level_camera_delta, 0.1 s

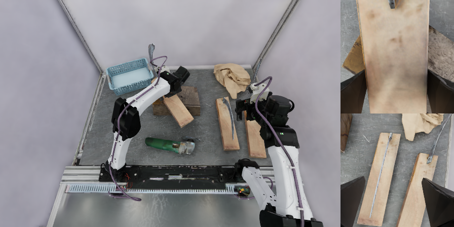R 330 608 372, -6 47 88, 97 -19 17, 86. L -43 712 538, -32 74 60, 87 -2 48, 81. Camera 855, -3 87 49, 100 3 0

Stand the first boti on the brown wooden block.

R500500500500500500500 L496499501501499503459
